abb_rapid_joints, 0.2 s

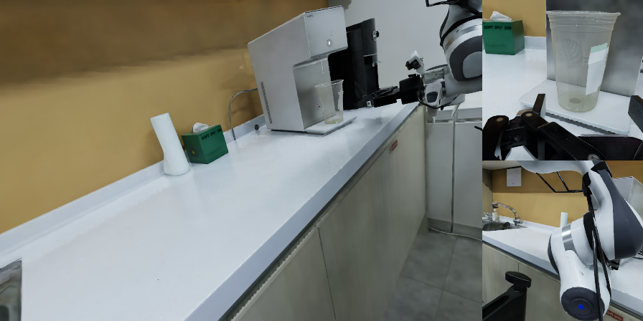R joints -31 34 -27 -122 116 92 29, 530 -385 79, 97 23 -9, 23 -97 0, 83. Camera 193 442 254, 74 -59 -31, -67 -70 -26
MoveAbsJ [-31.3,34.0,-26.5,-122.2,115.6,92.2,29.0], vmax, fine, tool0;
g_MoveTo 82.6;

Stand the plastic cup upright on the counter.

MoveAbsJ [-28.7,33.7,-25.1,-119.4,116.4,98.9,31.4], vmax, fine, tool0;
